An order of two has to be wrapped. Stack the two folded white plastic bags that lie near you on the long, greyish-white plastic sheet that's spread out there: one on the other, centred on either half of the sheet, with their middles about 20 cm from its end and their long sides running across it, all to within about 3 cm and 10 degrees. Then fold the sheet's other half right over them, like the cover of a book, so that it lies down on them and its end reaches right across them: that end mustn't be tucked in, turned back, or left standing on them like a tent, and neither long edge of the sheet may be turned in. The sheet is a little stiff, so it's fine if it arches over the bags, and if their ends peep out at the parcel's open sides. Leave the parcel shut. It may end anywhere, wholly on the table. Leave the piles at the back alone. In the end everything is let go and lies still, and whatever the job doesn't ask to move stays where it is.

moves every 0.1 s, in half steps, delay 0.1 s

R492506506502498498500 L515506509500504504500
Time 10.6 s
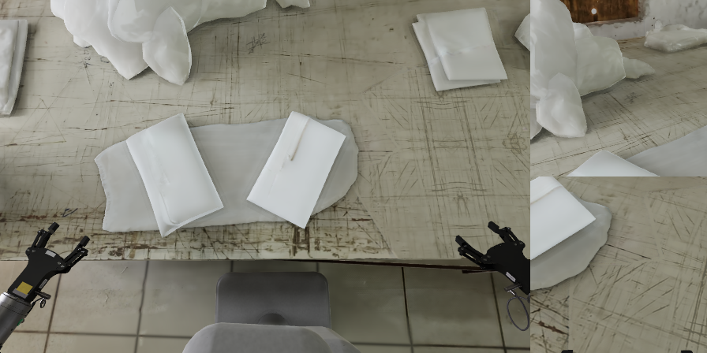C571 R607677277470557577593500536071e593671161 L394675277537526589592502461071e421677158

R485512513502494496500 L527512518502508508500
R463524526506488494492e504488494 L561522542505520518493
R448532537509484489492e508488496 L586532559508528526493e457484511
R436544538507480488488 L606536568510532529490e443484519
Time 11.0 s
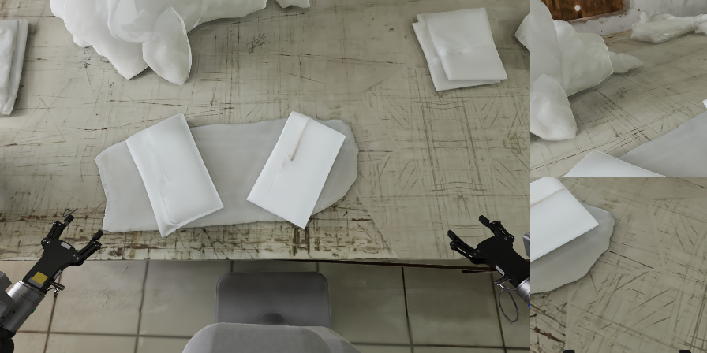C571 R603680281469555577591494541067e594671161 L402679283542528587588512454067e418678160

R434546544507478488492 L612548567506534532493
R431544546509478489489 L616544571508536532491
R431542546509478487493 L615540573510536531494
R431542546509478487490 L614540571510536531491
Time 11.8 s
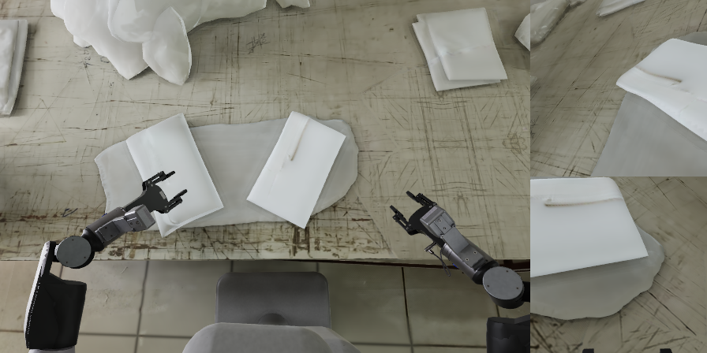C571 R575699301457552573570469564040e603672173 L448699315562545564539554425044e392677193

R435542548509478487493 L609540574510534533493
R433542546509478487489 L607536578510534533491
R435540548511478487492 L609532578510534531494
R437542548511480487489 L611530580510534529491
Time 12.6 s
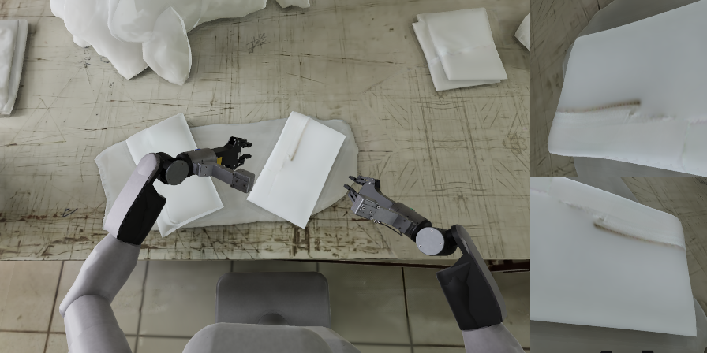C571 R550718319446552566541448575016e612677198 L490718344560568542473566430023e407683244

R473510526506492496500 L550512533503514512500
R487504513 L521506517502506506500
R494500504 L508500506
hold
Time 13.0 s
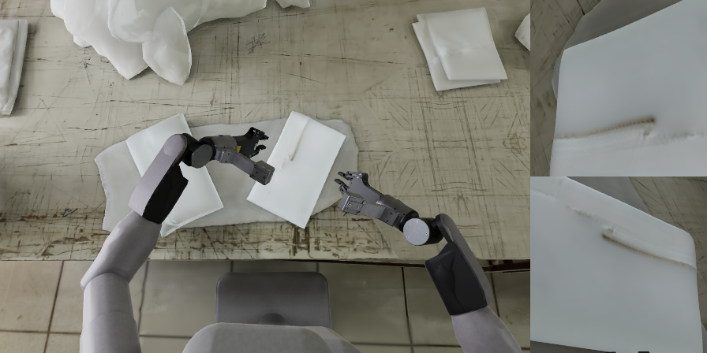C571 R547719322445552566538445575014e611679203 L496719348558571540466566433022e415682253

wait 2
R498510502 L502508500
R498518504 L502518500
R496540506 L504544498498498500500
R494558508500498500500 L504564496
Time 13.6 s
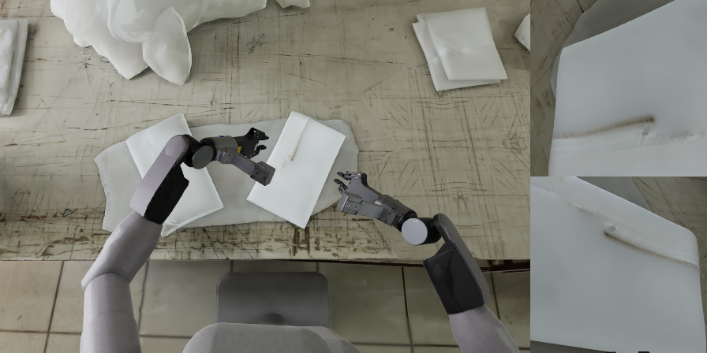C571 R547723323445551566537445574014e609681204 L496722348558571541466566433022e416683252

R492568508 L508572492
R491566513498498502500 L508570494498498500500
R481538515 L519542489
R473510518 L529518482
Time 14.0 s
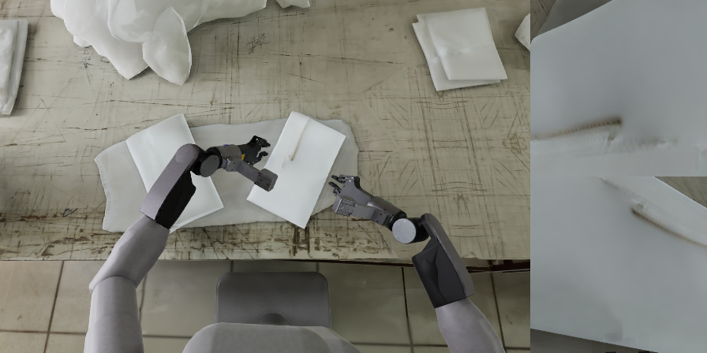C571 R544736325444552564536446576014e605685207 L498735347557571541467565432022e418686251

R471496516 L531500484
R475498512 L527500484
R482484507 L519486489
R486468501 L521472487
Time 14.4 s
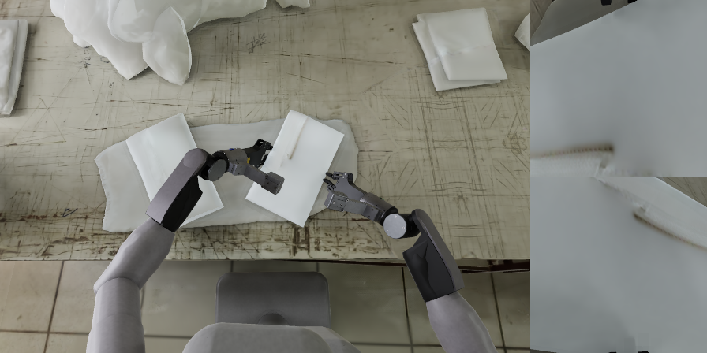C571 R541735328445553565537446576013e603687209 L500735346555572542467565431022e419687250

R486452501 L523458487
R486446501 L523452487500504496500
R486462499 L521468487500504496500
R486480499 L523484487500506496500
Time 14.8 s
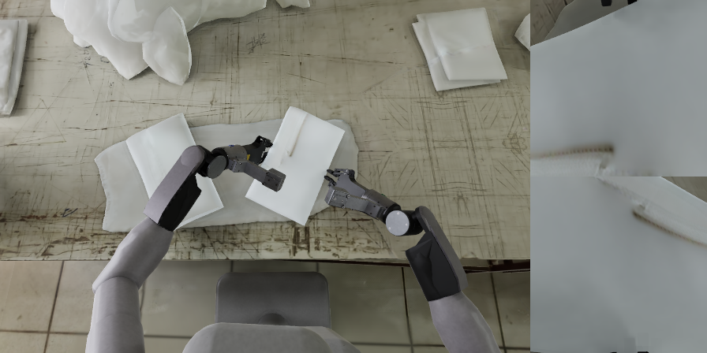C571 R541729328445553565537446576013e604687209 L500729347555572543468565431022e419686250

R486490497 L521496485500506496500
R486490497 L521496487500506496500
R486490497 L521496485498506496500
R486490497 L521496485498506496500
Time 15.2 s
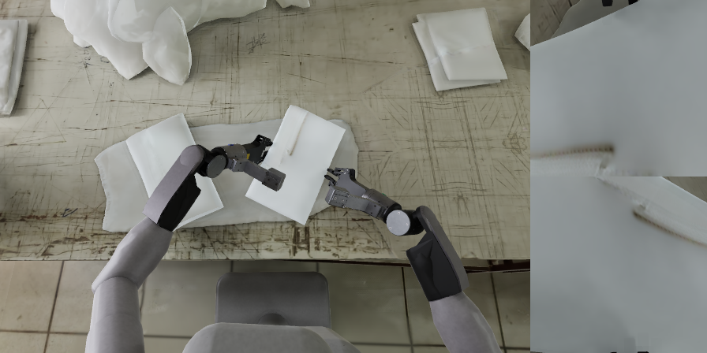C571 R541729328445553565537446575013e604687209 L500728347555572543468565431022e418686250

R486490497 L523496487500506496500
R486490497 L523496487500506496500
R486490497 L521496487500506496500
R486490497 L521496485498506496500
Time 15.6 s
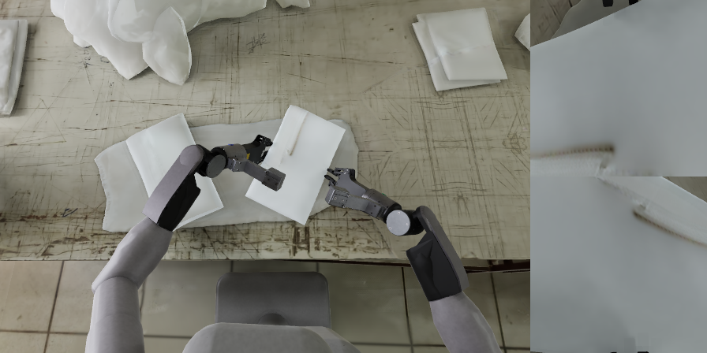C571 R541729328445553565537446575013e604687209 L500728347555572543468565431022e418686250

R486490497 L521496485498506496500
R486490497 L523496487500506496500
R486490497 L523496487500506496500
R486490497 L521496487
R486490499502494502500 L521498485500502498500
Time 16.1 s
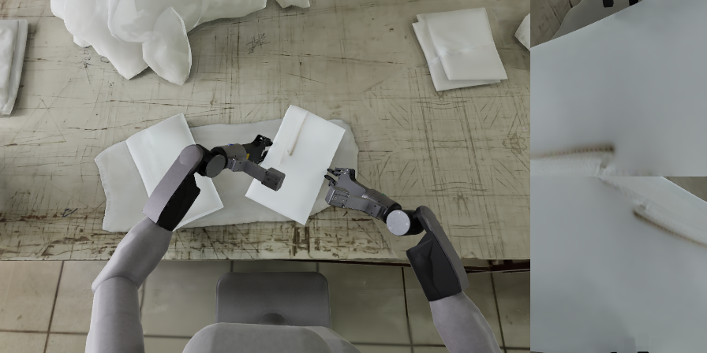C571 R541729328445553565537446575013e604686210 L500728347556571542468566432022e418686250

R486490501502492502500 L519498483500500498500
R488490509502486502500 L517498479500496496500
R489490513502482504500 L515498479498490496500
R489490521500476504500 L513496475500484496500
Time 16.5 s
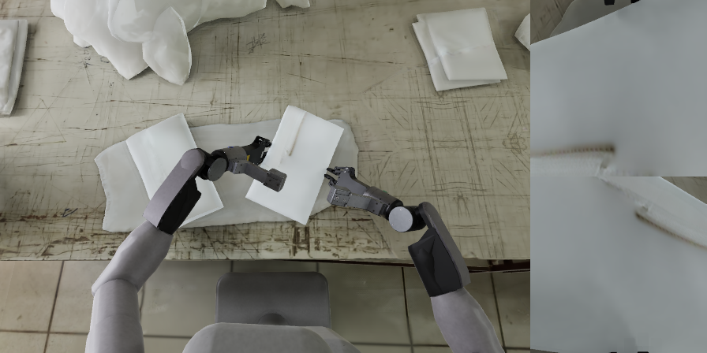C571 R541729330440553561531445578013e604686214 L499728346552572546473565429022e418688248

R489492525500470502500 L512496473500480496500
R488492533502466502500 L512496469500474496500
R484492539502464504500 L510496469500470496500
R485492543502462504500 L516496467500468494500
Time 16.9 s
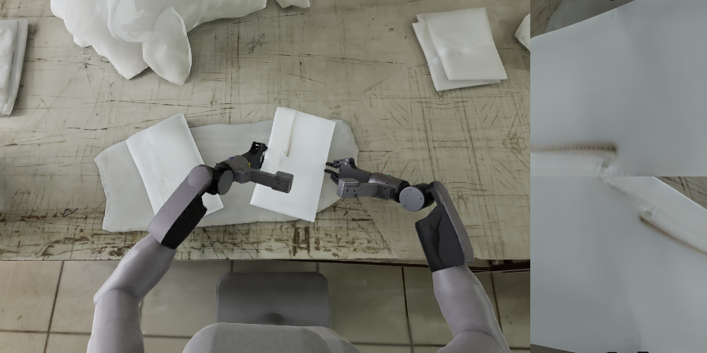C571 R541729335428553544512446583013e602685227 L496729343539572557490565425022e419692242

R483490543502462502500 L518496469502468496500
R482498537502470502500 L522504471502476496500
R480504531502478504500 L525510474500484494500
R479516515500488504500 L523520483498494496500
